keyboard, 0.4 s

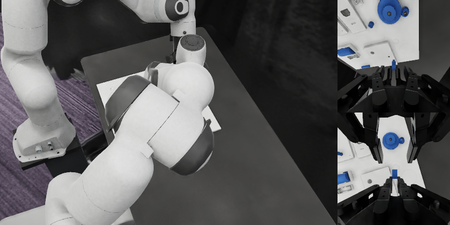R 61 1019 829, -1 98 21, 100 0 8, 11. L 57 991 888, 4 81 -59, 100 0 8, 44. Camera 1140, 0 80 59, 100 0 0

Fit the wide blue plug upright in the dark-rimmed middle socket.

R> x11 L> f4 s3
